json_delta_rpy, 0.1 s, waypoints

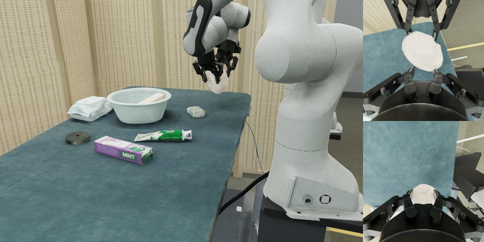R 355 -480 132, 9 41 -91, -98 21 0, 58. L 372 -379 130, -10 -42 -90, -98 21 1, 51. Camera 31 943 433, 32 -88 -34, -94 -34 -1

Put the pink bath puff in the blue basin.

{"right": {"position": {"x": 41.5, "y": 50.7, "z": 16.9}, "rotation": {"roll": 0.8, "pitch": 0.1, "yaw": -0.3}}, "left": {"position": {"x": 46.0, "y": 42.8, "z": 19.8}, "rotation": {"roll": -0.8, "pitch": -0.8, "yaw": 0.0}}}
